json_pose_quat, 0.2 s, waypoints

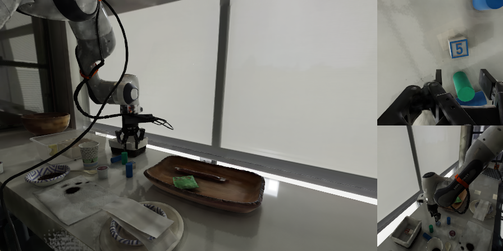R 607 203 96, -1 1 -100, -92 39 2, 52. Camera 1 -468 407, 85 49 -21, 50 -86 3
{"arm": {"position": [0.607, 0.203, 0.096], "rotation": [0.003, 0.553, -0.833, -0.008], "gripper": 0.052}}

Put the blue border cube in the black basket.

{"arm": {"position": [0.601, 0.190, 0.094], "rotation": [0.000, 0.595, -0.803, 0.000], "gripper": 0.053}}
